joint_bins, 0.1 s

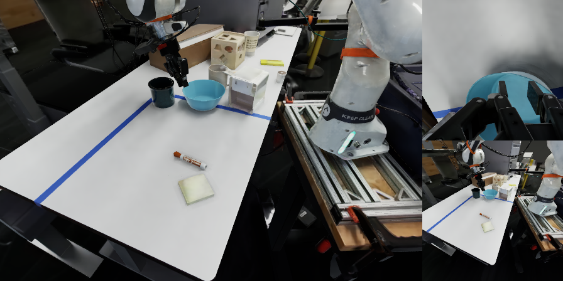R joints -9 36 -25 -101 18 110 98, 478 -267 117, -31 26 -91, 57 -72 -40, 31. Camera 404 509 535, -3 -73 -68, -100 4 1

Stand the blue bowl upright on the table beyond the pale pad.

119 136 129 140 128 125 123 107
